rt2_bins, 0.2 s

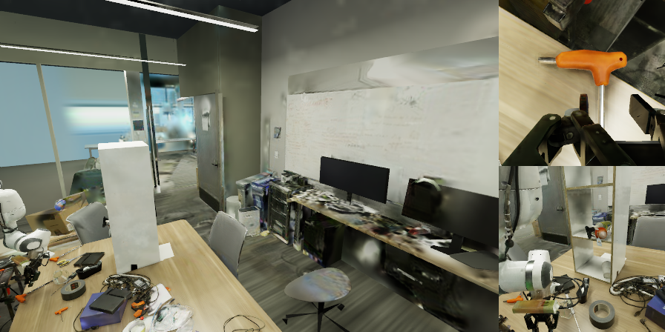R 292 -1 71, -33 -22 -92, -56 83 0, 42. Camera 850 -1805 1152, 50 83 -24, 86 -51 0

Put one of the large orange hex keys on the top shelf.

0 127 128 128 128 128 128 121
